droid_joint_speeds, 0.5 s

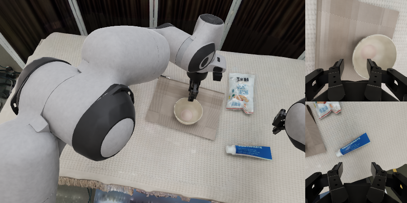R joints 6 -29 -24 -153 -14 125 -28, 360 -366 253, 0 0 -100, -40 -92 1, 56. L joints -19 39 -14 -92 4 120 12, 549 -95 98, -20 1 -98, -98 0 20, 45. Camera 104 -4 870, 44 7 -89, 15 -99 0

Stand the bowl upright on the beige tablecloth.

[0.05, 0.00, -0.05, -0.02, -0.03, 0.03, -0.21, 0.34, -0.01, 0.06, 0.01, -0.02, 0.01, 0.08, -0.01, 0.47]
